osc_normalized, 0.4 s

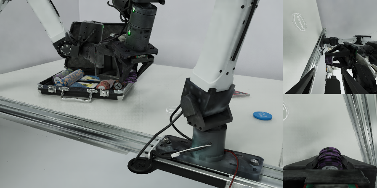R 127 -146 122, 14 31 -94, -91 42 0, 39. L 172 -88 129, -40 -91 -12, -11 -8 99, 62. Camera -497 -514 318, 84 44 -32, 47 -88 1

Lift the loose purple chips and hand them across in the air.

[-0.001, 0.001, -0.003, -0.004, 0.002, 0.002, 1.00, -0.031, -0.040, -0.006, -0.052, 0.057, 0.010, -0.32]
